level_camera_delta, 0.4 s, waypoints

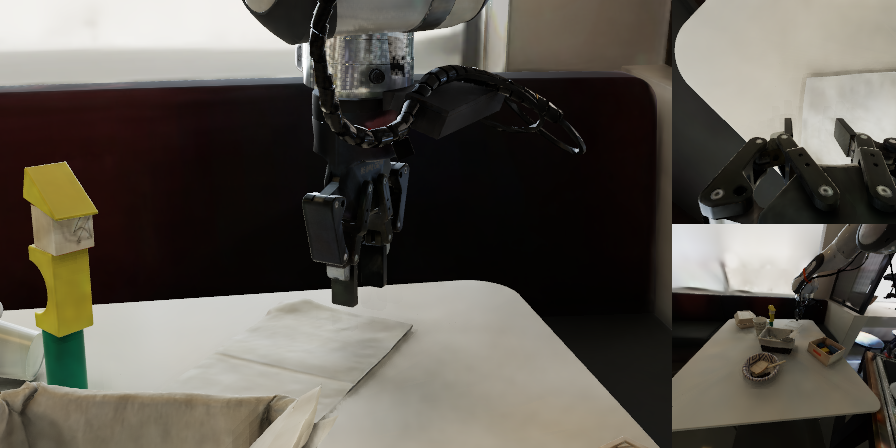R 20 326 827, 1 100 -2, -49 -1 -87, 48. Camera 360, 0 31 95, 100 0 0

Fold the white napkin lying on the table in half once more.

R494520505502502501499
